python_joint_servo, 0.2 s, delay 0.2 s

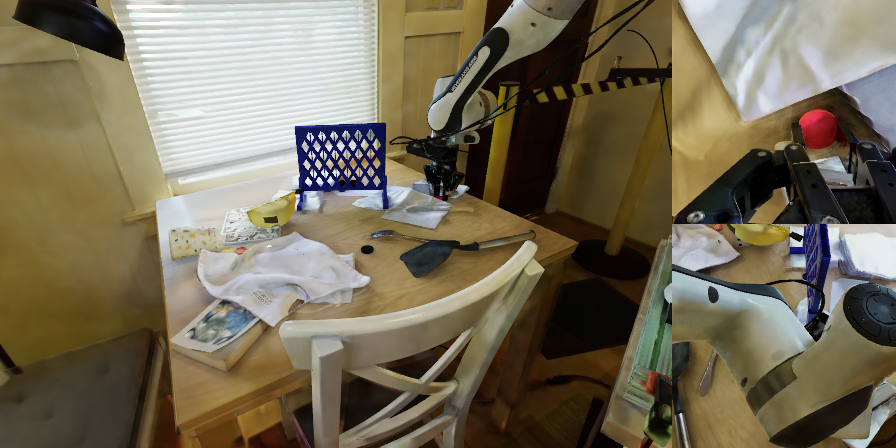R joints -12 39 -4 -108 4 147 84, 608 -171 12, 0 0 -100, 98 -18 0, 30. Camera 132 741 470, 64 -60 -48, -71 -70 -6
arm.servo_j([-0.203, 0.677, -0.074, -1.876, 0.069, 2.558, 1.458])
arm.gripper.move(0.030)

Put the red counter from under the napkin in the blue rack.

arm.servo_j([-0.140, 0.567, -0.111, -1.929, 0.012, 2.522, 1.510])
arm.gripper.move(0.000)
